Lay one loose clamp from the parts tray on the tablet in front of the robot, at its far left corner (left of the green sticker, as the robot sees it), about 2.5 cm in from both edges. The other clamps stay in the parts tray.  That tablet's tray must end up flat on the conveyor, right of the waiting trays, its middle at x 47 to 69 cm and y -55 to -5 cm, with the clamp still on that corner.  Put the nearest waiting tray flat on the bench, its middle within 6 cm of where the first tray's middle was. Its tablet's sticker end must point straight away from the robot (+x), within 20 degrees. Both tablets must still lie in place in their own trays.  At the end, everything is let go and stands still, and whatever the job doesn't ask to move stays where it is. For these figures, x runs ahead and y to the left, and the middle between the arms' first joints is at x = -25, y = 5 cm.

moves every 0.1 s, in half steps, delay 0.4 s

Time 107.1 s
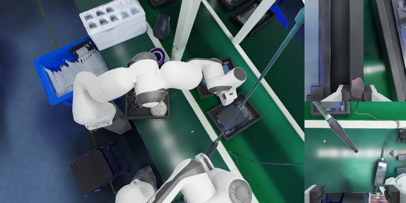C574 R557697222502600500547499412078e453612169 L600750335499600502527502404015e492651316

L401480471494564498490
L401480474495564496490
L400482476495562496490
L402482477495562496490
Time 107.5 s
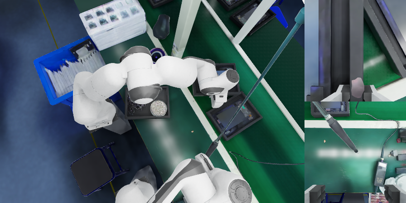C574 R557697222502600500547499412078e453612169 L589749332498600502498502400015e486641317

L402484477495562496490
L403484475495562496490
L404484476495562496490
L404482476496564495490
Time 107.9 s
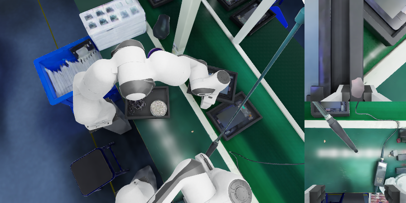C574 R557697222502600500547499412078e453612169 L577748330498600502469501405015e480633318

L404482476496564495490
L406482478496564495490
L406482478496562495490
L406482478496562495490
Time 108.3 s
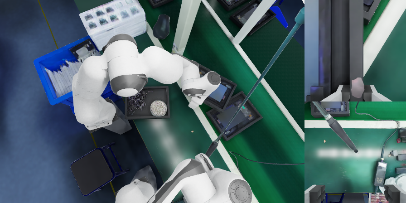C574 R557697222502600500547499412078e453612169 L566749328497600501444499417015e473627319

L407482476496562495490
L409482477498562493490
L411482474498562493490
L414484471498562493490
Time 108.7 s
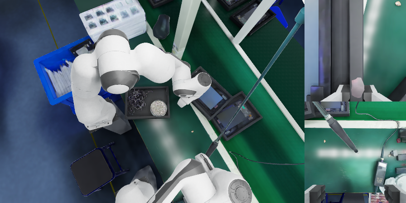C574 R557697222502600500547499412078e453612169 L554748326497600501422498437015e467622319

L417486466499564494490
L420486463499564494490
L423488458499564494490
L425488457499562494490
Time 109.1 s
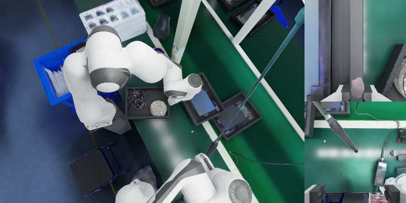C574 R557697222502600500547499412078e453612169 L543748324497600500408497462015e460617319

L428490452498562493490
L431490449498562493490
L436492443498562493490
L439494438499560494490
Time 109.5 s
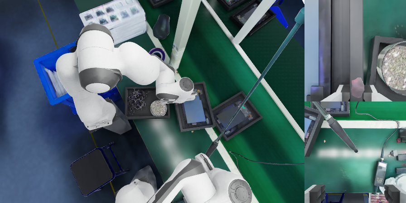C574 R557697222502600500547499412078e453612169 L533748319497600500401497490015e455614317

L443496430499560494490
L448496424499560494490
L453498418499562494490
L456500410499562494490
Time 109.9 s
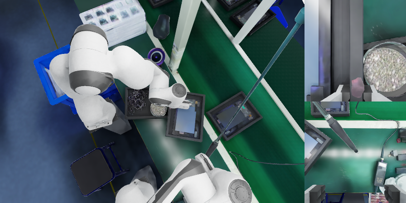C574 R557697222502600500547499412078e453612169 L525749312497600500402497520015e450612315

L458502407499562494490
L461504407498562496490
L461504407498562496490
L463506408498560496490
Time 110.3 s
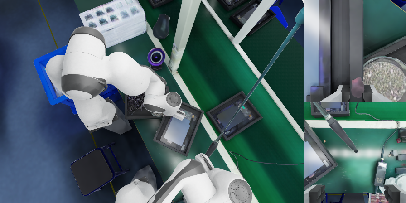C574 R557697222502600500547499412078e453612169 L519750301498600500412498547015e448611311

L467520421498552496490
L470536434498546496490e544518519
L479554456497530498490e568530533
L486564472493516499490
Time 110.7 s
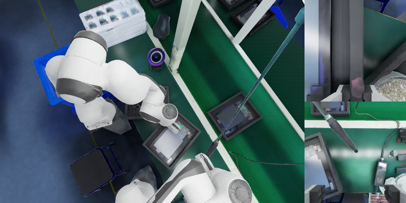C574 R557697222502600500547499412078e453612169 L515751287498600501428498570015e448610308

L493560482489506501490
L501556486489502501490
L504548485492500501490
L503540482493500499490
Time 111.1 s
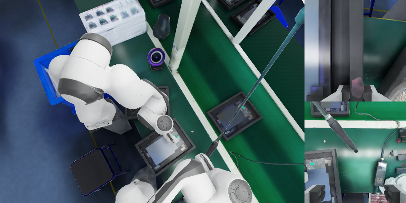C574 R557697222502600500547499412078e453612169 L511754279501600505445496584015e451612308

L503532477493500499490
L500526477493500499490
L500524480493502499490
L499524482493502499490
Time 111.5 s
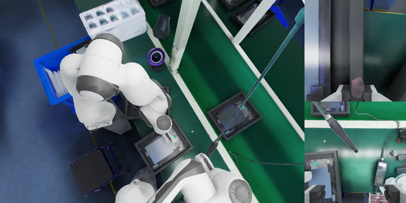C574 R557697222502600500547499412078e453612169 L510761280500600503446497584015e459616311

L501524483493502499490
L499520482493500499490
L499514482494500498490
L498510480494500498490
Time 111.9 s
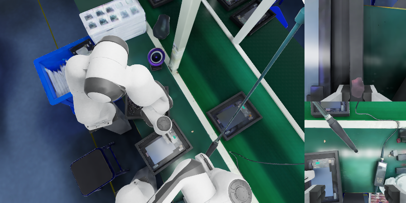C574 R557697222502600500547499412078e453612169 L510765280499600503446497584015e463618311

L498508480e514510505
L498508480e512508507
L498508480
L496508482493500502490
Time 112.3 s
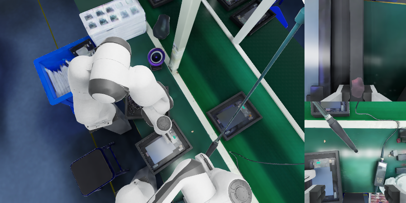C574 R557697222502600500547499412078e453612169 L511767280500600502447498585015e465620311

L497506485
L497502490
L498500496
hold
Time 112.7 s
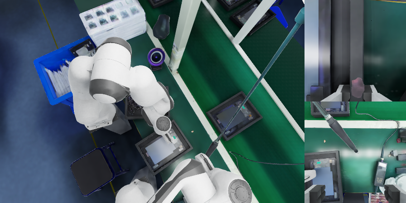C574 R557697222502600500547499412078e453612169 L511767279501600502447499584015e466620311

hold
hold
hold
hold
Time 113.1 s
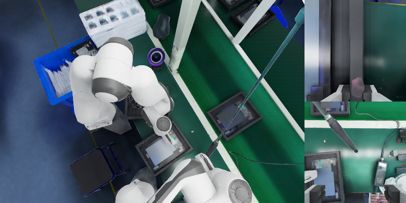C574 R557697222502600500547499412078e453612169 L511768277500600500446500584015e467621312

hold
L498500503
L498500503
L498500503502500501514
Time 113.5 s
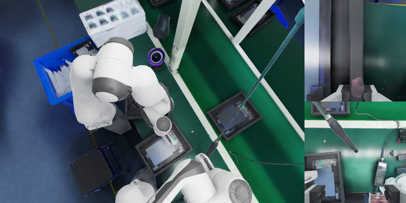C574 R557697222502600500547499412078e453612169 L511768277500600499447500585015e467621312

L498500503502500501514
L498500503502500501513
L498500506
L498500506
L496500505
L496500505
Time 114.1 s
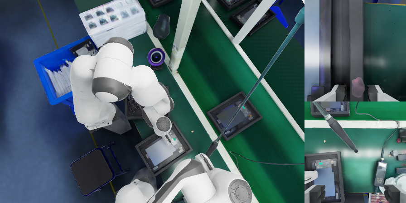C574 R557697222502600500547499412078e453612169 L511768277500600499447501585028e467621312

L496500505
L499500504
L499482504
L499464504
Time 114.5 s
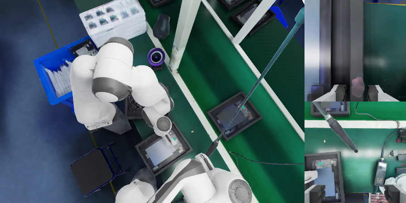C574 R557697222502600500547499412078e453612169 L511768277500600499447501585027e467621312

L505444506
L510428510
L532422520505502496500
L551422529505502496500
L552434528507502498500
L549448525507502498500e470486520
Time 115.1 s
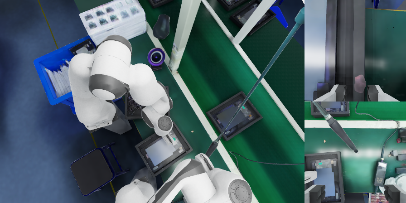C574 R557697222502600500547499412078e453612169 L511764276498600497446501584027e464619313

L533466513e485494519
L521482506
L510492503
L507498501
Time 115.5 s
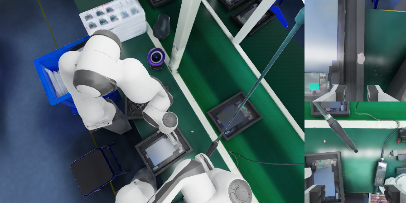C574 R557697222502600500547499412078e453612169 L517755279499600498446501584027e457615314

L507498498
L506498499
L507498498
L506500499
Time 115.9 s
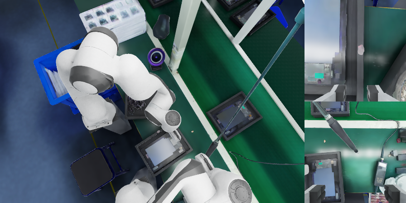C574 R557697222502600500547499412078e453612169 L520752281500600499446501584027e455614316

L504500498
hold
hold
hold
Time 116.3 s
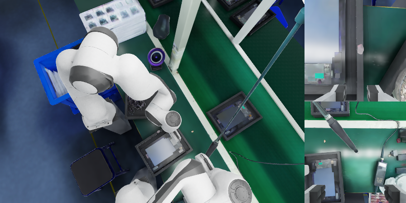C574 R557697222502600500547499412078e453612169 L520751281500600500448500585027e454614316

hold
hold
hold
hold
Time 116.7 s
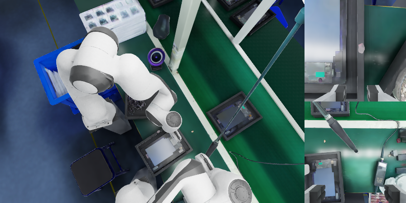C574 R557697222502600500547499412078e453612169 L521751280500600501447500585027e455614316

hold
hold
hold
hold
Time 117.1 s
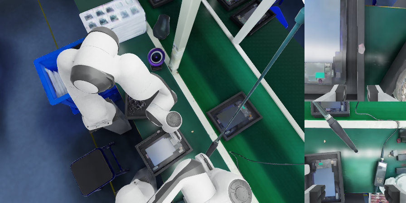C574 R557697222502600500547499412078e453612169 L521752280500600500447500585027e455614317

hold
hold
hold
hold
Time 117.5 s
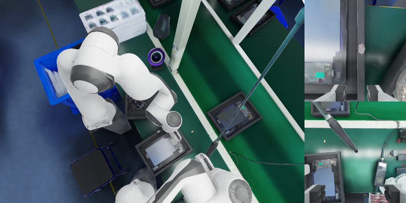C574 R557697222502600500547499412078e453612169 L521751280500600500447500585027e455614317

hold
hold
hold
hold
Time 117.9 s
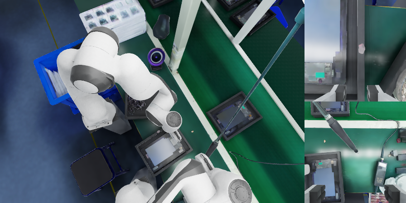C574 R557697222502600500547499412078e453612169 L521751280500600500447500585027e455614317

done
